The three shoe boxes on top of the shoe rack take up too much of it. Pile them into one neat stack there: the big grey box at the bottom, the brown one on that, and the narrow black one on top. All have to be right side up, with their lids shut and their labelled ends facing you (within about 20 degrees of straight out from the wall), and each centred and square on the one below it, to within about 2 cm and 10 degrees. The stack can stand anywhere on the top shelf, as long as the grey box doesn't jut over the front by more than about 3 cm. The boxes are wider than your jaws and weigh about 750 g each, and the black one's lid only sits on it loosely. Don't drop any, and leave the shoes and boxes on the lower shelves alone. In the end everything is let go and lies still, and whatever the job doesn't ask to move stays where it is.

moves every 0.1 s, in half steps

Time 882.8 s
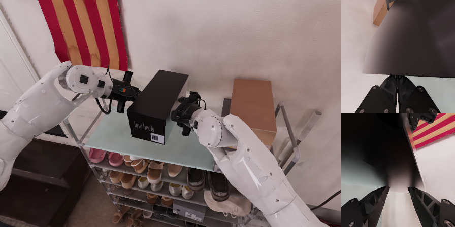C543 R504613381459539582516414549042e570610263 L474612391566562543478571433000e388595302

R557412486506494498500 L601420474504506494500e552500538
R559414487504496500500 L603422473502508493500
R561416486504496500500 L603424473502508495500
R561416486504494499500 L603426473502506495500
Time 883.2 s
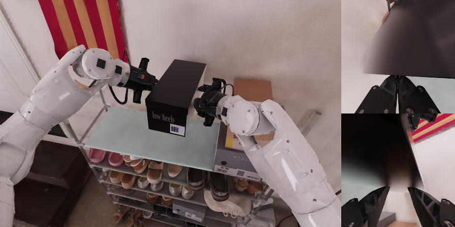C543 R523598378459540582514414549042e577603259 L493597388567560544480571433000e400592310

R561420486504494499500e517474489 L602430471502506495500
R564422487504496499500e514476491 L603430473502506495500
R564424489504496500500 L605434472500506496500
R556434490504494500500 L597442473500506496500
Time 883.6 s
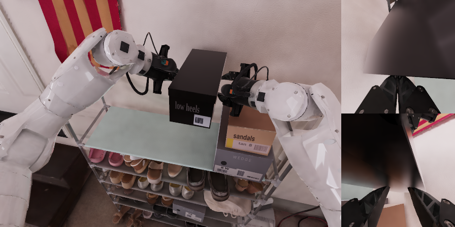C543 R540586376460541582513414549042e581597256 L510585386568559544482572433000e412587315

R547442489504494500500 L586452473503506497500
R537450491504494499500 L578460474503506497500
R540452492504496499500 L580462475501506497500e564486511
R544454492504496500500 L585464475501506497500e569484509
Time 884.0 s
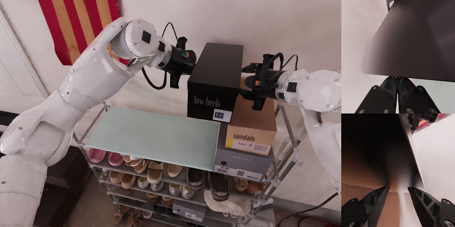C543 R552579375460542582511414550042e583592254 L522579385568558544482572433000e423583317

R542456493504494500500 L583464472500506496500
R542464493504494500500 L584472473502506495500
R547472494504496500500 L588480474502506495500
R545476494 L586486473501506497500
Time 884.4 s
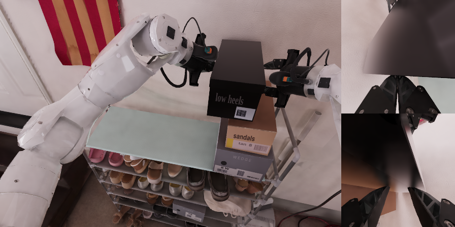C543 R566576373461542582510414549042e585589253 L536576383570557544484572433000e435581318

R543484495504494500500 L584494473501506497500
R543494495504494500500 L585504475503506497500
R539500496504494500500 L580510475501506497500
R513494500503494501500 L553502476501506497500
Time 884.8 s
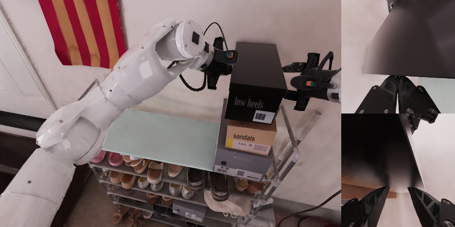C543 R578578372461543581509414549042e585588252 L548579382570556544484572433000e444580317

R503496501 L543504478501506497500
R501500502504494500500 L544510480
R504506500 L547514476501506497500
R501504502 L540510477501506497500
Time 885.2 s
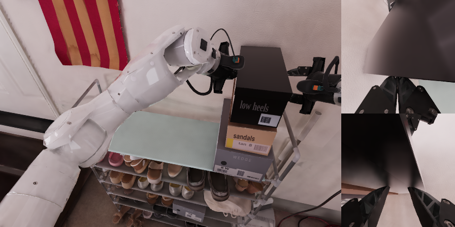C543 R582581372460543581508414550042e585588252 L553582382571556544485572432000e447581316

R494498502 L536504476502506499500
R489498504 L530504476502506499500
R486500503 L526504478502506499500
R484502502502496499500 L523506477502506499500
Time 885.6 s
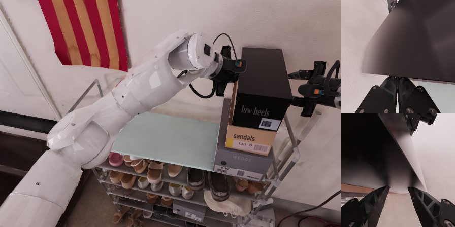C543 R584583372460543581509413549042e586589251 L554585382570556544485572432000e448583316

R484502502 L523506475502506499500
R484506502 L521510475500506500500
R482504502 L521508475498508501500
R482504502 L521508475498508501500
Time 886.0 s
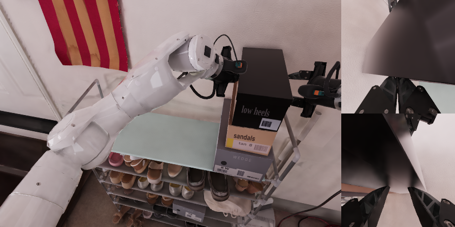C543 R584583372461542582508413548042e586590251 L554585382570555545486573433000e448583316

R482504502 L521508475498508501500
R482504502 L521506475500506500500
R484504502 L521506475500506500500
R482504502 L521506475498508501500
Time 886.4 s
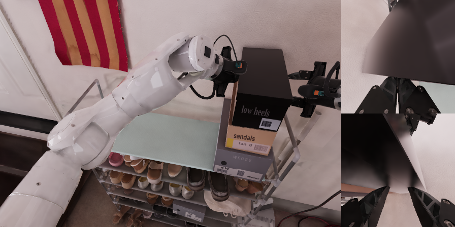C543 R584583372461542582508413548042e586590251 L554585382570555545486573433000e448583316

R482504502 L521506475498508501500
R482504502 L521506475498508501500
R484504502 L521504475500506500500
R484504502 L521504475500506500500
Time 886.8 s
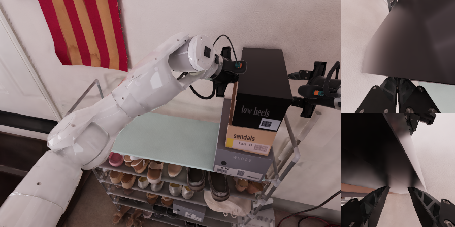C543 R584583372461542582508413548042e586590251 L554585382571555545486573433000e448583316

R484504502 L521504475500508500500
R484504502 L521504475500508500500
R484504502 L521504475498508501500
R484504502 L521504475498506501500
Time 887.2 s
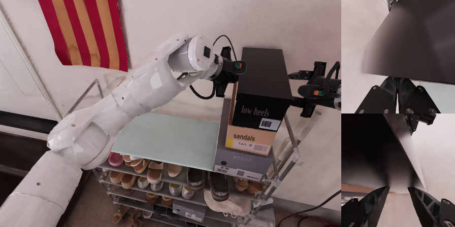C543 R584583372461542582508413548042e586590251 L554585382571555545486573433000e448583316

R484504502 L521504475500506500500
R484504502 L521504475500508500500
R484504502 L521504475500508500500
R484504502 L521504475500508500500
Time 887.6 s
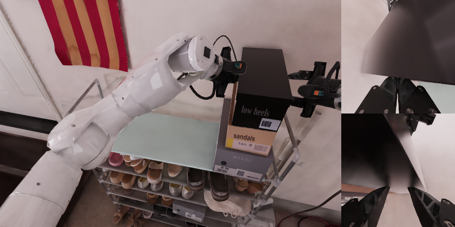C543 R584583372461542582508413548042e586590251 L554585382571555545486573433000e448584316

R484504502 L521504475500506500500
R492504501 L514504480
R497504499498498501500 L507504485498504501500
R506504498 L503506490
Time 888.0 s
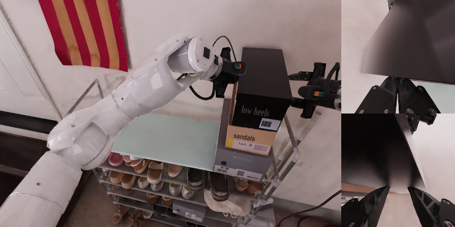C543 R584584372460542581508413549042e586590251 L554586382571555544486572433000e447584317

R512500498500502500500 L497504497
R517494494 L489500500501502502500
R519490489 L483496500
R510480481 L485484493
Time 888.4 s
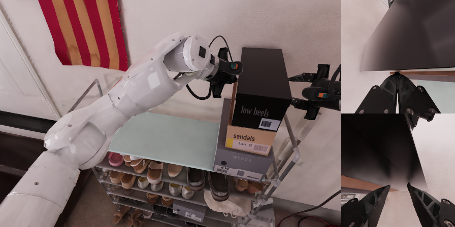C543 R587584370461543581508414550042e587589250 L552586381571556543484572432000e445583317

R502468476 L486472486
R491452463 L488450473
R483442453 L485434465
R480434446502500499540 L485424459502500499540
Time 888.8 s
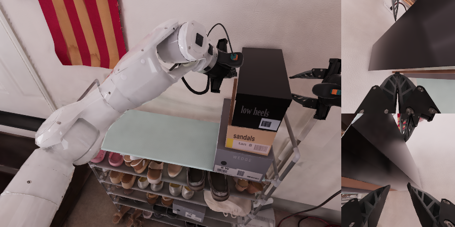C543 R585576362461543581509414550049e590589244 L548576376570556543484572432006e442579317

R477432442502500499540 L482422458502500499540
R479432437503500501531 L478424453502500499540
R482436434502498499512 L477426449502500499540
R487440430 L474432446502500499540
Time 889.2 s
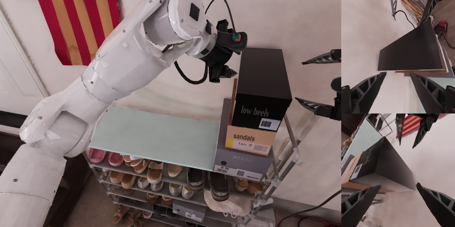C543 R581564349460544581508414551086e593586237 L543562366570556543485572432068e439572316

R486440428 L471436445502500499527
R489450436 L474446452502502499511
R493458445e513482455 L478454457
R498476471e508486469 L487476477
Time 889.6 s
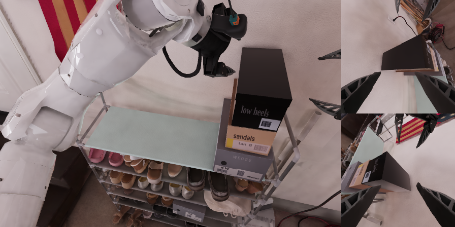C543 R578555337460543581508414550086e595584230 L538552357571556543484572432087e435567315

R504492492 L499490492
hold
hold
hold
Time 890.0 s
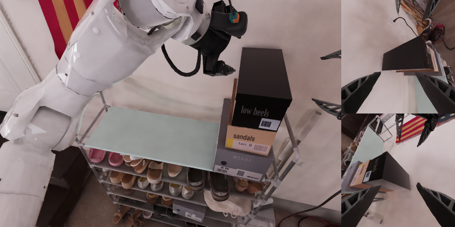C543 R579555337460543581508414550086e596583229 L538551357571556543484572432087e435566315

hold
hold
hold
hold
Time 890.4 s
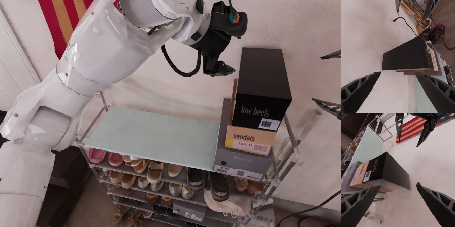C543 R579555337460543581508414550086e596583229 L538551357571556543484572432087e435566315

hold
hold
hold
hold
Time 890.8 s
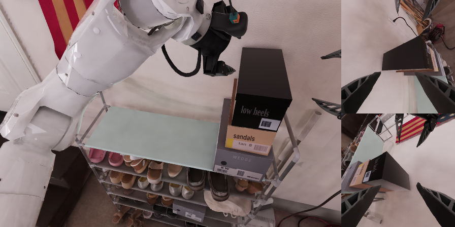C543 R579555337460543581508414550086e596583229 L538551357571556543484572432087e435566315

hold
hold
hold
hold
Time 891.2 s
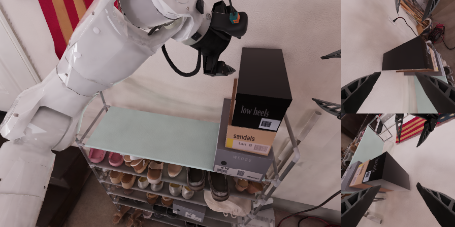C543 R579555337460543581508414550086e596583229 L538551357571556543484572432087e435566315

done
